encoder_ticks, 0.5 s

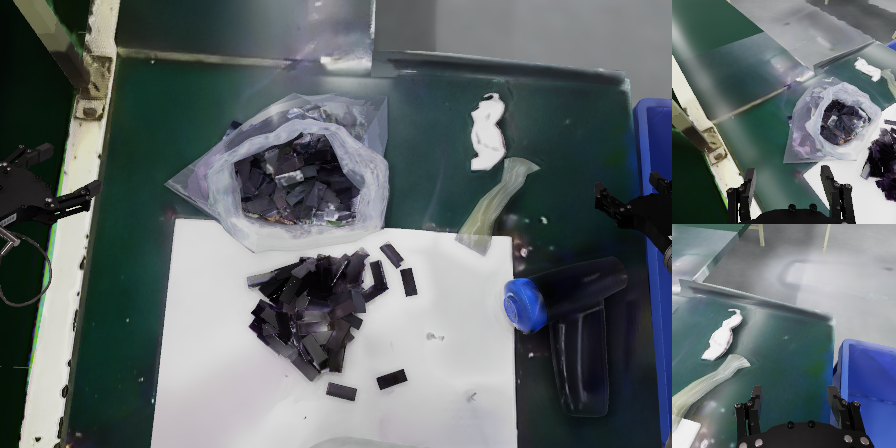R joints -8 21 22 -116 -3 53 43, 466 -341 107, 78 21 -59, 25 -97 -2, 70. L joints 15 45 -41 -118 -19 54 -67, 405 362 238, 68 -50 -54, -57 -82 4, 70. Camera 104 36 1051, 30 1 -96, 4 -100 0
1960,2283,2303,732,2014,2648,2532,70,2224,2565,1578,709,1827,2667,1289,70

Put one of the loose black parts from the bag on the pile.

1960,2283,2303,732,2014,2648,2532,70,1993,2594,1872,748,1826,2653,1280,70
